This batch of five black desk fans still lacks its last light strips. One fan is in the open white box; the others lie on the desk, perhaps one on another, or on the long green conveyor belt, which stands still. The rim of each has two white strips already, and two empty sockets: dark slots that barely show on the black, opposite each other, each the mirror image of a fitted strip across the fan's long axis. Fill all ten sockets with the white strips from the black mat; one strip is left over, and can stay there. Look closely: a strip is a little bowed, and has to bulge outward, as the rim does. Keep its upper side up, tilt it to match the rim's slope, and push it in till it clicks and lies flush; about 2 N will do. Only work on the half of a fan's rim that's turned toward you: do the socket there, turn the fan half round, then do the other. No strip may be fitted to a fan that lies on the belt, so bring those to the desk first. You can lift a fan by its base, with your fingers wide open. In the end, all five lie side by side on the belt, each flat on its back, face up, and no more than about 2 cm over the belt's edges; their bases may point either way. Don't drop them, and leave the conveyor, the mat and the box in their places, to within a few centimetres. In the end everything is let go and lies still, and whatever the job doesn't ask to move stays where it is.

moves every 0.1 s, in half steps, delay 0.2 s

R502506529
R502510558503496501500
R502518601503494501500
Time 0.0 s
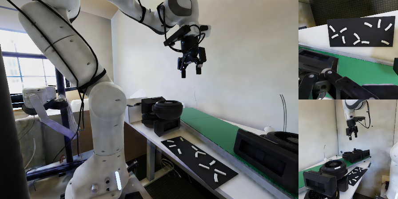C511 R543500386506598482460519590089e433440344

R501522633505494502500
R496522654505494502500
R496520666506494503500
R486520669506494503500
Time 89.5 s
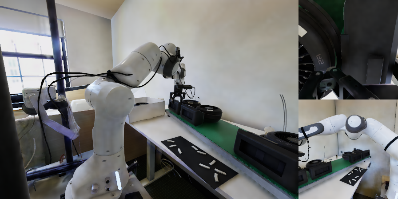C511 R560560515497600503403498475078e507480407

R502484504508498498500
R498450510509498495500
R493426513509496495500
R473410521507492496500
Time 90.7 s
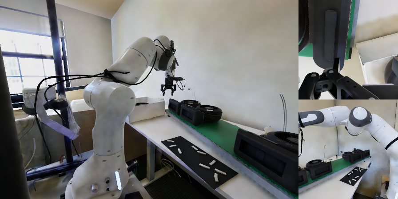C511 R534545524497600503408498461086e498471408

R347494516502478492500
R350494503504478491500
R350494494505478493500
R349496481505480493500
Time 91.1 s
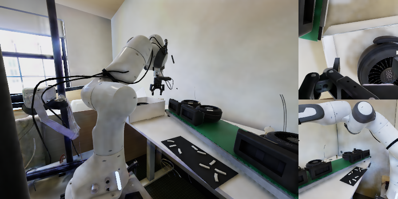C511 R509545527496600499413496450086e491467409

R349496472507480492500
R350496462507480492500
R351496455508480494500
R359500448508480494500
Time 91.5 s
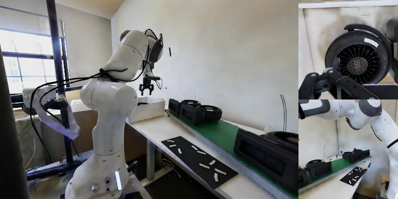C511 R485545524497600497419496441086e484461406

R364502446507482496500
R388512451508486498500
R409520460508490498500
R442526477509494500500
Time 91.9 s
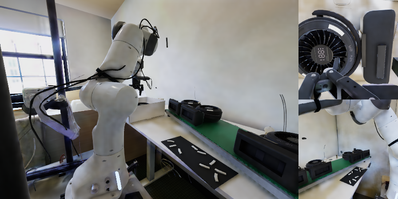C511 R463546515500600496426497433086e478455402

R465530489510496502500
R482520500510498502500
R490508507510500502500
R495498512510502502500
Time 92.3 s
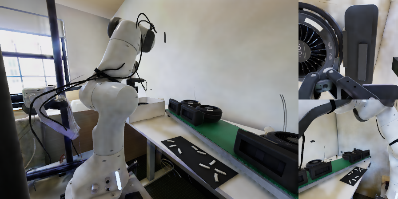C511 R456551511501600495428497430086e476452400

R497494515510502502500
R497494515511500503500
R497494515511500503500
R497494511510500502500
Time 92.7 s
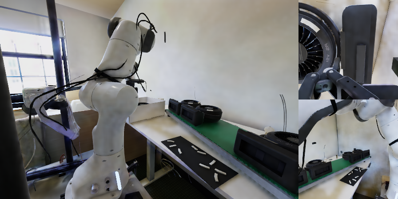C511 R456552511501600496428498430086e475452400

R497494504
R497494499
R499496498
hold
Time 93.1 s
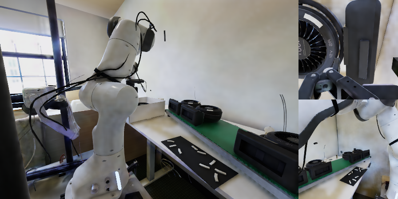C511 R456551512500600500428500431086e475452399

hold
hold
hold
hold
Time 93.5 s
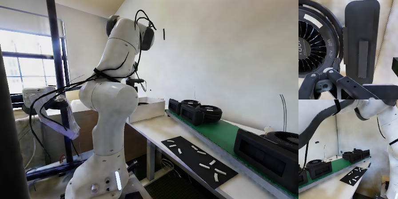C511 R456551512501600500428501431086e475451398

hold
R499514503
R499528503
R499548503
R498564505
R498574508
